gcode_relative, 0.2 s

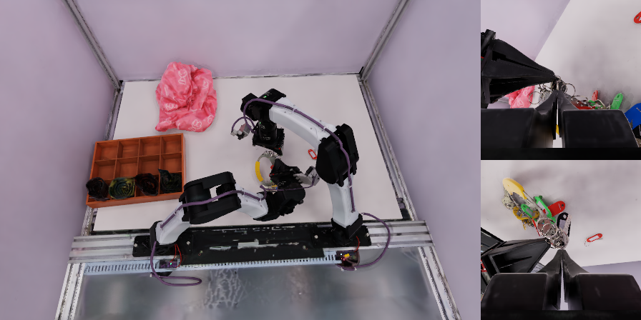R 287 -109 115, -6 -11 -99, 94 -35 -1, 3. L 256 -110 98, 97 -21 -9, -20 -58 -79, 2. Camera -177 47 947, 47 -2 -89, -5 -100 0

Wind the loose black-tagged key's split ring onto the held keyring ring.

T1 G91 G1 X-0.5 Y0.0 Z0.2 A-0.1 B-0.3 C0.0 S0.0
T2 G91 G1 X-0.1 Y0.6 Z0.4 A0.0 B0.0 C0.0 S0.0
